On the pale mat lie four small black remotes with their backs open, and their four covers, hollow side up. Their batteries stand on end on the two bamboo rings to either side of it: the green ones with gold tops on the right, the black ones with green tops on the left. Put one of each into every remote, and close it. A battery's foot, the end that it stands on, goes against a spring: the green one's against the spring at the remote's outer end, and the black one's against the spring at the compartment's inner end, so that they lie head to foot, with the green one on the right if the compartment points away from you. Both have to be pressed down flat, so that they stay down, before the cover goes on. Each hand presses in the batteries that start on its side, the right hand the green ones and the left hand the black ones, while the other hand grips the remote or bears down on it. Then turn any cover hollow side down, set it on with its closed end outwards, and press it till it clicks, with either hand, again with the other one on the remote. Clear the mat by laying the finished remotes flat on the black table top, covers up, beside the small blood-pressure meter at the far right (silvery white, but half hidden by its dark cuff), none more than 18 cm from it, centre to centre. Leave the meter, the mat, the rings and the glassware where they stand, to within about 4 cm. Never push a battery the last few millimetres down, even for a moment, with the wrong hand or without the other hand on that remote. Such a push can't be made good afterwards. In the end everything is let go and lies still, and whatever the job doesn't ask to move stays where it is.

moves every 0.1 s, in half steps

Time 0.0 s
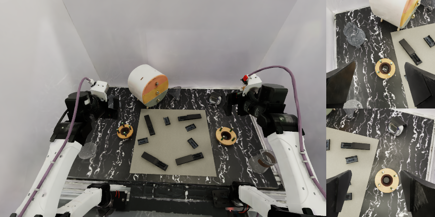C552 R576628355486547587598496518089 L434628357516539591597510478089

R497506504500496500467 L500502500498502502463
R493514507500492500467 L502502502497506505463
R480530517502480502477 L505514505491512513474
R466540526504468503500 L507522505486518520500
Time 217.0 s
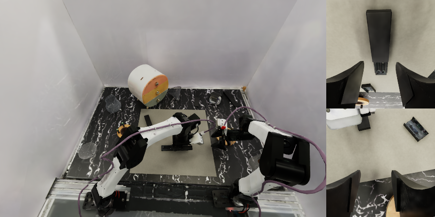C552 R561686336416550519523501597056 L514696334509600501500501400056

R496500501 L429462529501498506500
R496500501 L429476527498498508500
R484502499500498500500 L417490526498500512500
R474504497500496500500 L410504521495502517500
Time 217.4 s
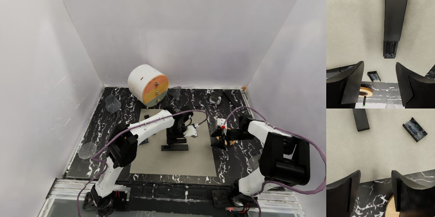C552 R560685337416550519523501597056 L505687340511599503501502400056

R467506493 L398512523494502519500
R473508491498496502500 L417514518497502518500
R464512487496496501500 L414510522499502516500
R453514489496494501500 L414506524499502516500
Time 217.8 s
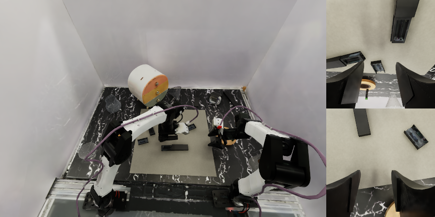C552 R555685337415550517520499598056 L494686344506600501502501400056

R440516486496492501500 L403504528499502516500
R453512489 L418506521497502516500
R454512493498498500500 L412506523497502516500
R452514495498498500500 L412508521497504518500
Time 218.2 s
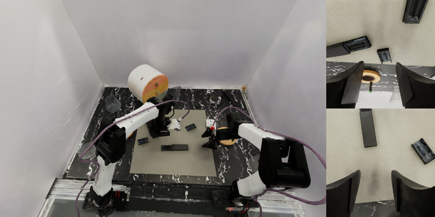C552 R547686336414550513515500599056 L483684349503600502502502400056

R440518492498496500500 L400508523497504518500
R452516495 L417508516497502518500
R454516497498498500500 L413506519497502518500
R453516499498498500500 L413506519497502518500
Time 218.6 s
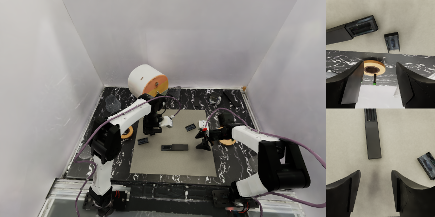C552 R538687335414549509511501599056 L472683354500600502502502400056

R442518497500496498500 L402504523495504517500
R452516495 L422506515495504515500
R452518497500498498500 L415502518495502515500
R449518500498498498500 L418500521497504516500
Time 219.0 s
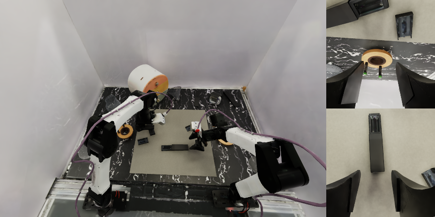C552 R530687333413549505506500600056 L462681358496600503503503400056

R441520501500498498500 L415496526497504516500
R429520500500494500500 L408492531499504516500
R425520508500496500500 L401490535499502516500
R438518512502498500500 L415492530499502516500
